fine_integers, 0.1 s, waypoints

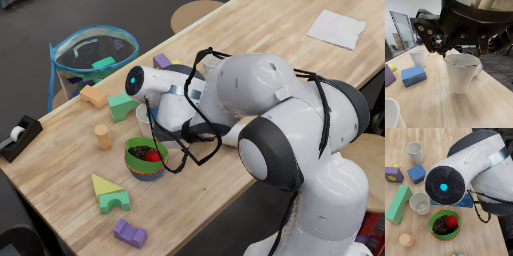R 510 -149 111, -1 -67 -74, -100 1 0, 77. Camera -187 394 1130, 52 -35 -78, -56 -83 0
51016,-14918,11117,17852,-18006,6837,7729

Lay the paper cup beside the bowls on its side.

51834,-17383,11909,19286,-19463,4978,7658
